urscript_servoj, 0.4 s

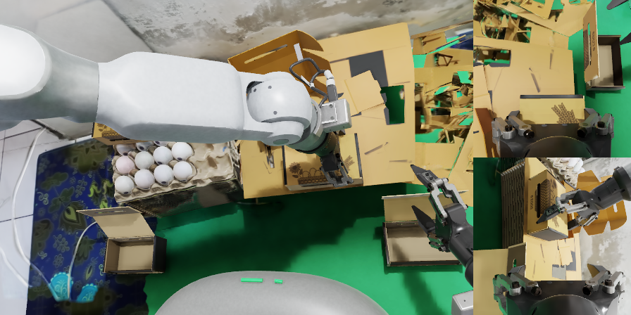R joints -35 6 -58 112 -18 -7 29, 366 -257 268, 75 47 -47, 51 6 86, 96. L joints 151 91 -77 -76 -93 33 5, 438 -143 206, 7 -26 -96, -99 -14 -4, 88. Camera 161 -203 1006, 32 33 -89, 10 -94 -32
servoj([-0.6195, 0.0983, -1.0193, 1.9501, -0.3152, -0.1192, 0.5007]) # right
rq_move(0) # right
servoj([2.6281, 1.5962, -1.3466, -1.3246, -1.6145, 0.5819, 0.0870]) # left
rq_move(23) # left

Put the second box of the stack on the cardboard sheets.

servoj([2.6568, 1.5979, -1.3593, -1.3006, -1.5890, 0.5863, 0.0917]) # left
rq_move(32) # left
